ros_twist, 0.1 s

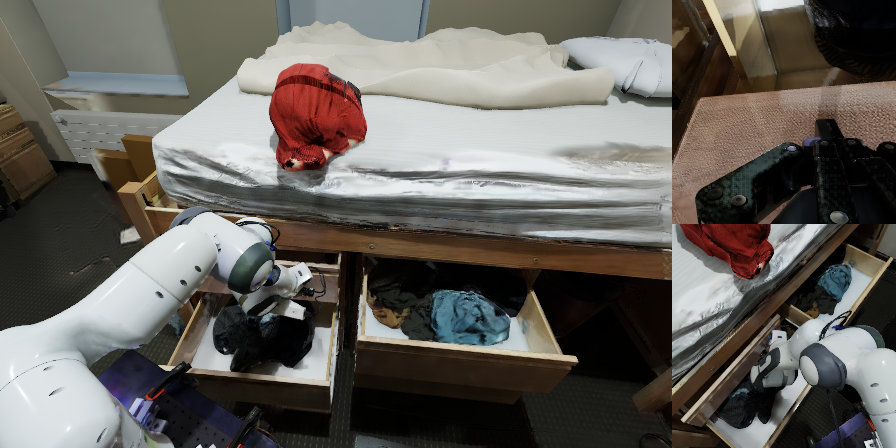R 662 45 -601, 50 4 -87, -18 98 -6, 1. Camera 21 -434 403, 68 36 -64, 47 -88 0

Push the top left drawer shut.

twist: {linear: {x: 0.090, y: 0.013, z: -0.016}, angular: {x: 0.17, y: -0.12, z: -0.23}}
gripper: {position: 0.001}
